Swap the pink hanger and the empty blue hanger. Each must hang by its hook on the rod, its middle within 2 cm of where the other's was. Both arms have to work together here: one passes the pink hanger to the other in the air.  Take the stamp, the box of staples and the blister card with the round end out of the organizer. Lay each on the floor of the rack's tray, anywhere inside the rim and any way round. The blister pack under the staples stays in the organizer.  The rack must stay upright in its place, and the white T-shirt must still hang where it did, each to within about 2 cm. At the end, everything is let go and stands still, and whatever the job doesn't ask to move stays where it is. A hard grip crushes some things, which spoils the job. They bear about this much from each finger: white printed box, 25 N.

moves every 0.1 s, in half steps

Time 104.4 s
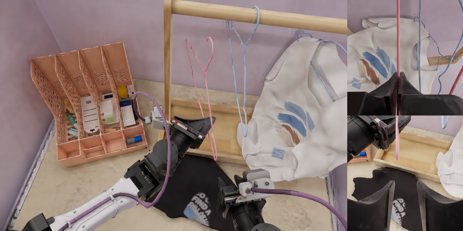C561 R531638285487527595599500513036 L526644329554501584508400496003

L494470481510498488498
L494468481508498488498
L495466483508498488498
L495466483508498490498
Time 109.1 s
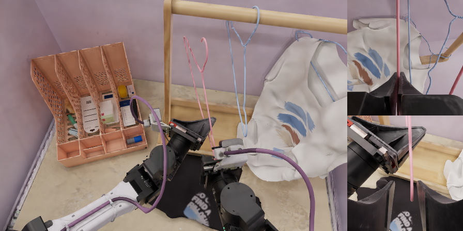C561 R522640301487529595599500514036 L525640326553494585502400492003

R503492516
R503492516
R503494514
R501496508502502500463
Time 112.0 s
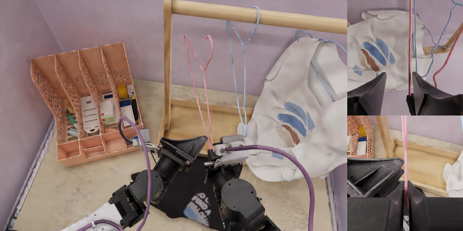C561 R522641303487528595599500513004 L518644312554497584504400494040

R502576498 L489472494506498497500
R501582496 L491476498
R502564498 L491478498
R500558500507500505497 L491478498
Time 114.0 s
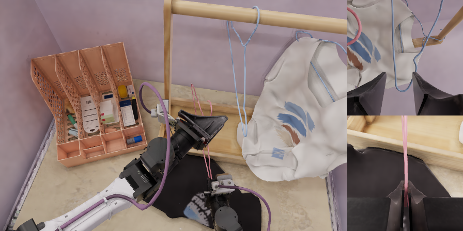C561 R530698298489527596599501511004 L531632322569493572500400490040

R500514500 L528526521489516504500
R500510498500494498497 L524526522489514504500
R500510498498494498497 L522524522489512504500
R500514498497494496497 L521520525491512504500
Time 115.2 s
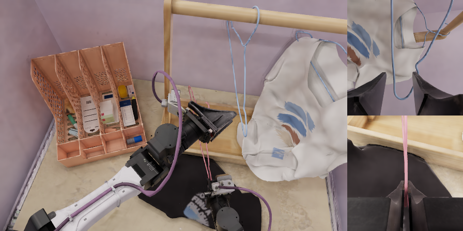C561 R530700298487527595599501514004 L537633325576496565500400493040

L503520516492502501500
L502516510494502501500
L503508504
hold
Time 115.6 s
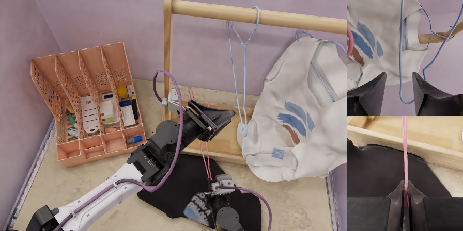C561 R530700298487527595599501514004 L537635326576499565501400497040

L502496498
hold
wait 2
L505496513504498499500
L509496529
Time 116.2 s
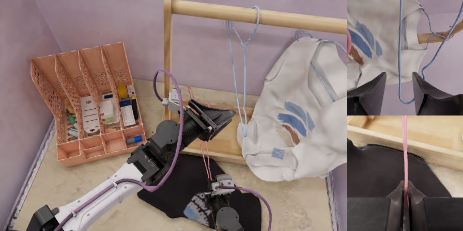C561 R530700298487527595599501514004 L537635327576498565500400496040

L521496549506498501500
L528500562
L536504561
L540508552
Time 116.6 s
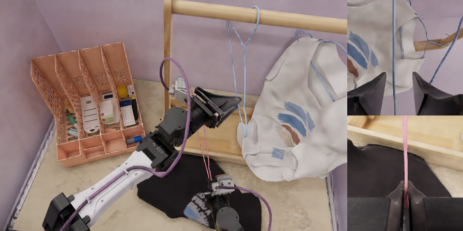C561 R530700298487527595599501514004 L542633336575495565498400494040

L536512532501502506500
L530512517501502506500
L515516505499502508500
L508512501501500506500
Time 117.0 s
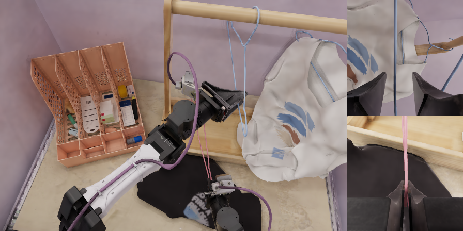C561 R530700298487528595599501514004 L546633340576495565499400494040

L504508497
L504508497
L504508497
L504508497
L502508500501500504460
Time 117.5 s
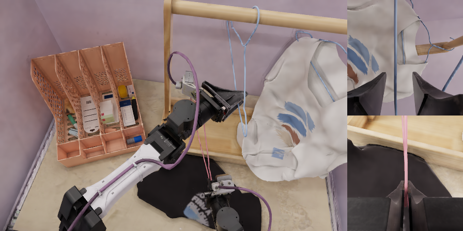C561 R530700298487528595599501514004 L546633340576495565499400494033

L500506502501500504460
L500506502500500502474
hold
hold
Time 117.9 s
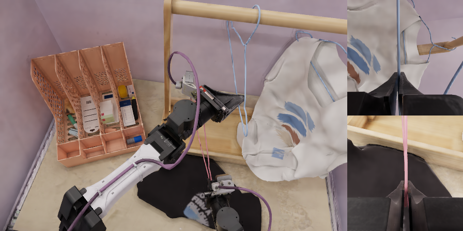C561 R530700298487528595599501514004 L546634340576496565501400493004

hold
L500496500
L500490498
R510496500 L499480496
R521494502 L499470496
R537492503500498500497 L499466496
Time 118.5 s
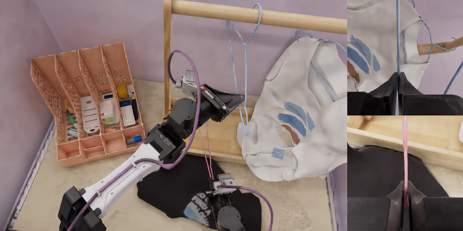C561 R531700299488527595599501512004 L546633340576497565502400494004

R545488502500494500497 L499464496
R548486497500490500497 L484472501502492498497
R548488493500486498497 L469482506500486498497
R543496492497484496497 L443488513500480498497
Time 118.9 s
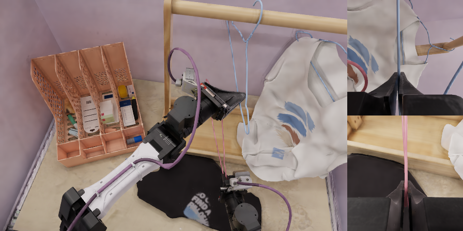C561 R543696302491525597600502508004 L546632340576498566503400494004

R541500490495482497497 L419482515502474498497
R539502491495480497497 L399462515503476495497
R537502489495480497497 L384456523503476493497
R531490490495480497497 L381456526505482493497
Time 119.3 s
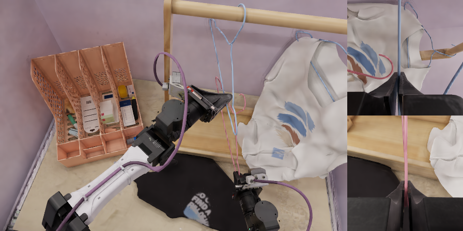C561 R553694303490524597600502510004 L536634342570501571506400496004

R523480490495480497497 L386458521504488491497
R506452491496482499497 L408460511504492491497
R495424497498482498497 L427462503504496491497
R484414503500484500497 L448464495504498489497
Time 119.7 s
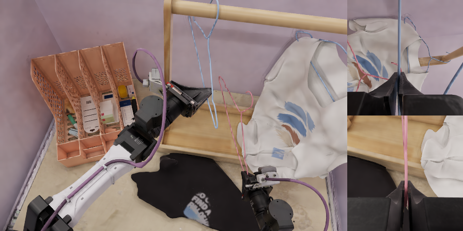C561 R557688302487525596599501513004 L524633345567500574506400495004

R484412501498486498497 L462466493502500489497
R485432497494490499497 L472464491502498489497
R486448492489490498497 L476462492502498491497
R488454492492492499497 L476464492502498491497
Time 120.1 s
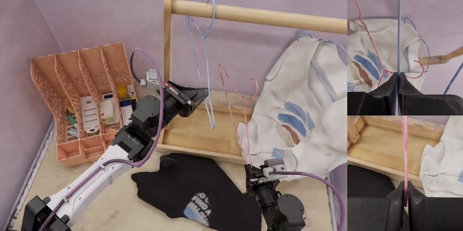C561 R557676304485524596599501515004 L522633345568500574506400495004

R488464492494492499497 L476464492502498491497
R488468492496492499497 L476464492502498491497
R489468494496492499497 L480464491502498491497
R489464494498492498497 L486468492503498493497
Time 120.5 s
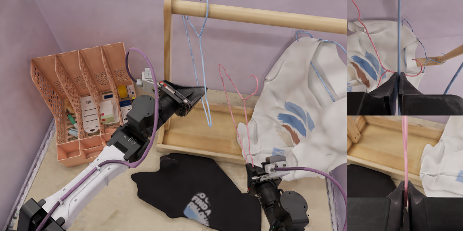C561 R557673303485527595599502515004 L520631345567499574503400495004

R489460496500492500497 L497478492
R489460496502492500497 L501492496
R489462496502492500497 L504504499
R489462496502492500497 L506506499
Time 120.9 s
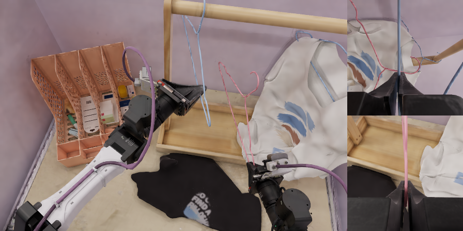C561 R557670304485528595599502515004 L519628344567497574502400494004

R489466494502494500497 L504504499
R491470494502494500497 L504502501
R491474494504494499497
R491476496504494499497
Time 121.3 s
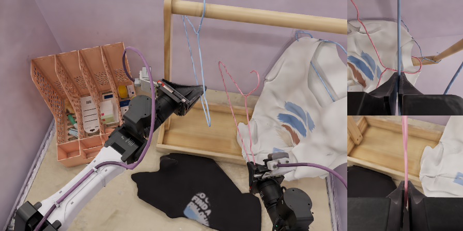C561 R556669303485528595599502515004 L519628344567497574502400494004

R491476496504494499497 L500504502
R489476496504494499497 L500504502
R491476498504494499497 L501504504
R491482498504494499497 L500504502
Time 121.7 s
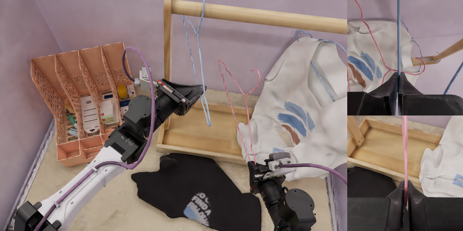C561 R556667303484527595599501516004 L519628344567496575502400494004

R492494499 L500504502
R496504499 L502504502
R498506500 L502504502
R498506500 L502504502
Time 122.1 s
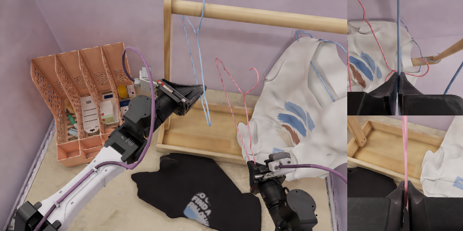C561 R555665303482526595598501518004 L519628344566496575502400494003

R500506500 L500504502
R500504500 L500504502
R500504500 L502504502
R500504500 L502504502
R500504500 L502504502
R502504500 L500504502
R500504500 L500504502
R502504500 L502504502
R500504500 L502504502
R500504500 L502504502
R500504500
R502504500
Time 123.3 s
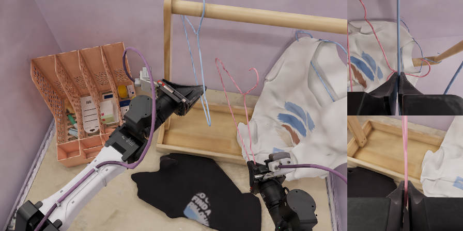C561 R555665303482526595598501518004 L519629345566497575502400494003

R502504502
R500504500
R498482500 L500504500
R498460500498500500497 L500510500
R498428500 L500516502
R496400501498500500497 L500524502
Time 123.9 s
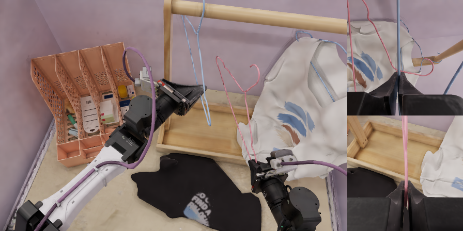C561 R555662303482527595598501518004 L519629345566497575502400494003

R496406499 L500532502
R493418495494500499497 L500536502
R492432491488500500497 L500534502
R493438493486500499497 L500526502
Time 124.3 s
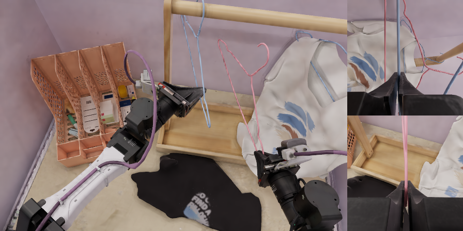C561 R554643304481525595598501519004 L519632345566497575502400494004

R497428492488502500497 L500520500
R497424492490502500497 L502516500
R497432492490502500497 L502514498
R494432503490502500497 L502514498
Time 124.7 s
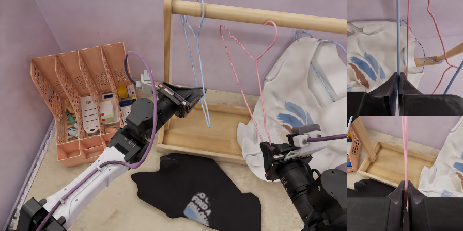C561 R553629304481526595598501519004 L519632345566496575502400493004

R494436511490502500497 L500516500
R496458511490502500497 L500516500
R494474521492502499497 L500514500
R493484530492502499497 L502510500
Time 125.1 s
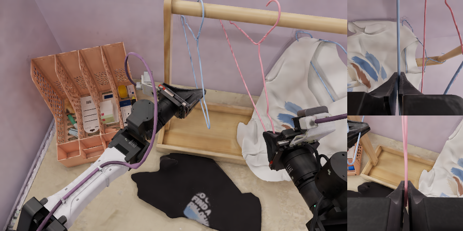C561 R552621308481528594598501519004 L519634345566497575502400494004

R488488547494502499497 L500504500500500500537
R488492557 L500502500500500500537
R491502549 L490502488500500500530
R493502540 L479504475
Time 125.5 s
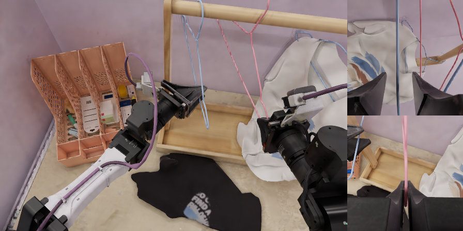C561 R551622317481531593598501520004 L519636345566497575502400494039

R496494521 L459504455
R498488513 L443476435
R500494510504504501496 L430474432501500506510
R500504510506504501496 L429490444497500515510
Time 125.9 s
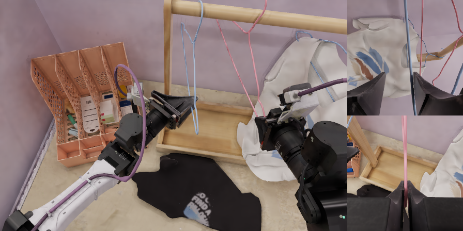C561 R550623318481533592598501520004 L512636337566497575503400493045

R500522512506504501497 L427518469489498530508
R501538514506504501497 L422534486485496541500
R502544510504504501497 L419544493483494550500
R503532506509504502496 L417550491482494554500
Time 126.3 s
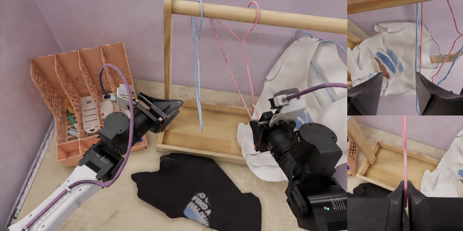C561 R550632320481535592598501520004 L501641337562512578520402499050

R502514502511504502496 L418548487480496557500
R504510499511504502496 L418538487482496556500
R502500500509504502496 L414532485484496556500
R502496498507504503497 L412532484484496556500
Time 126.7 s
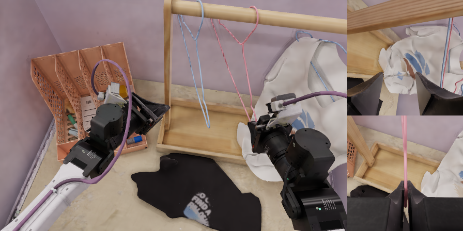C561 R550635321481532593598500520004 L490650338554534577545411508050

R503492495 L409536482482494556500
R503492493 L406534485482492556500
R503492493 L404536485482492558500
R503492493 L402542488480490559500
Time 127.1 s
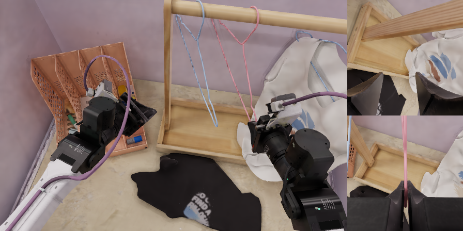C561 R550635321482532593598500519004 L479654337541551576565425515050

R501492494502502502532 L402550490481490561500
R499492496502502502533 L403558492477490561500
R501492484502500502528 L401564492477488561500
R505496471 L397560491477488561500
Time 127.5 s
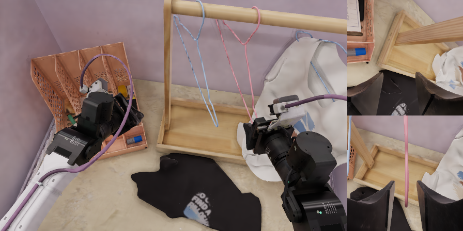C561 R550634319482530594598500518035 L467662338523565572581446522050

R511502447 L394554489479488561500
R514502430 L395548491479488561500
R516514420 L400544496480488559500
R517528416 L404544497482488556500
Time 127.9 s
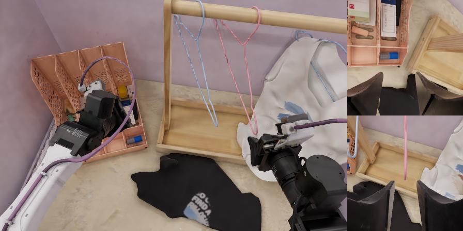C561 R551633310482528594598500518035 L457669339505573568590467528050

R517534436 L420532497484490546500
R516546444494500499500 L430532509487490539500
R514554446494498499500 L435532524490492532500
R514566443492498499500 L439534534491492530500
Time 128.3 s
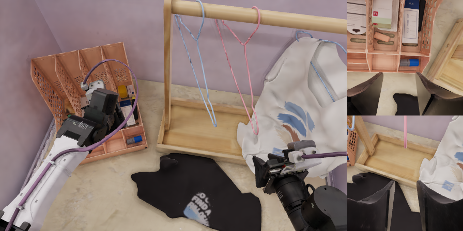C561 R554639297484529594599500517035 L448677342488577563594488532050

R513552449494496501500 L443542543491492528500
R508534458 L449540554495492525500
R506532466 L454536561497492525500
R503530483496496499500 L455534563498492523500
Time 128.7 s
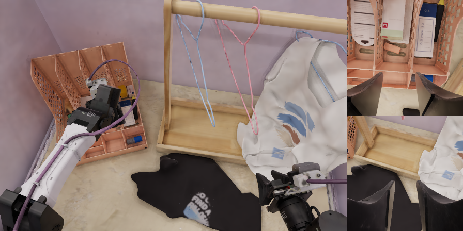C561 R556643288484528595599501516035 L443687350479578559594500534050

R501524496494496499500 L456528559500494520500
R499516506496496499500 L458520550499494518500
R499518508494496499500 L463512541501494516500
R499518508494496499500 L469502532501494514500
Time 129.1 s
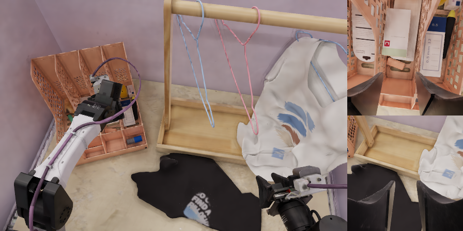C561 R556644288484528595599501517035 L439694358474578557594507534050

R499516506494496499500 L474498523500494512500
R499516506494496499500 L475498519500494512500
R499512504 L475498517500494510500
R498506500 L474498513500494510500
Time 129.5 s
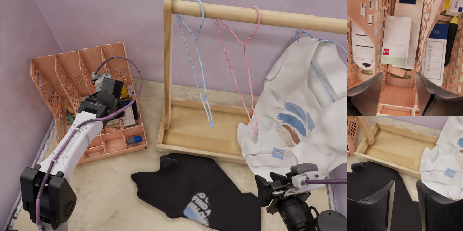C561 R556645289482530594598502518035 L438696361471577557594510534050

L474498513500492510500
L474496513500492510500
L476496515500492510500
L477494508499494508500
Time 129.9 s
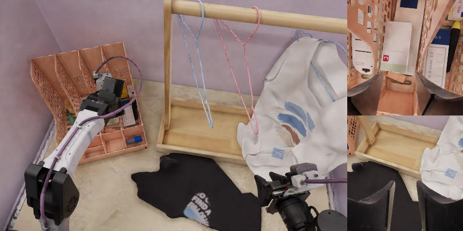C561 R556645289482530594598502518035 L437698364469576557593512534050

L476492502499494506500
L477488498499494506500
L479486498499494506500
L483486497499494506500
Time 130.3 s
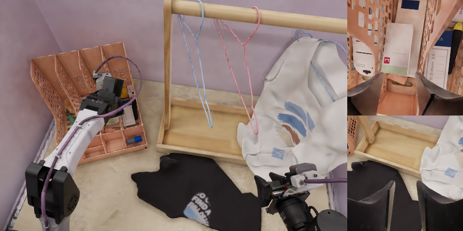C561 R556646288482531593598502519035 L437698364469576557593512535050

L483486497499494504500
L485490495499494504500
L486498492497496505500
L490504492
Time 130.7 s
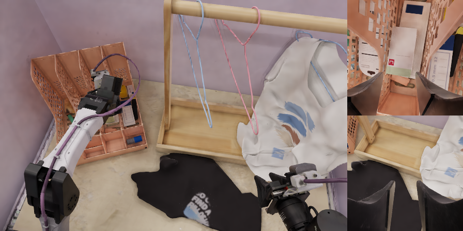C561 R556646288482531593598502519035 L435696364466575557592514536050

L497504492
R502496500 L499502496
hold
hold
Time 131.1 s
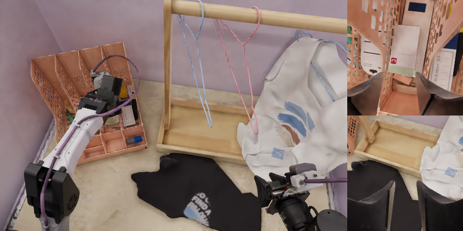C561 R556646288482531593598502518035 L434696364465575556592515537050

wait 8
L501508506
L502514510500498498500
L501524514
L501530516
L501526516
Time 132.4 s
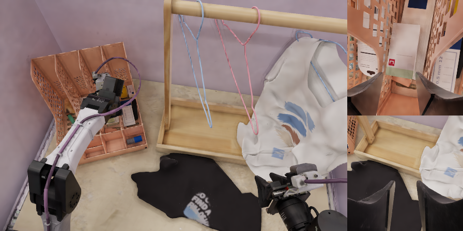C561 R556646288482531593598502518035 L434700364465576554592517536050

L501518514506498497500
L500516512506498497500
L500514512506498497500
L495514505
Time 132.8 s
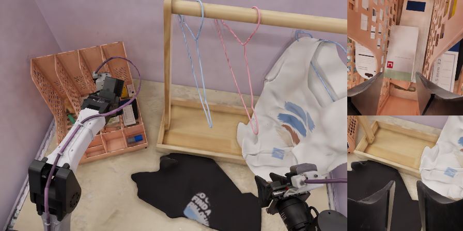C561 R556646288482531593598502518035 L434701366465575556592515537050

L490514502
L484514499
L479512494
L478510492
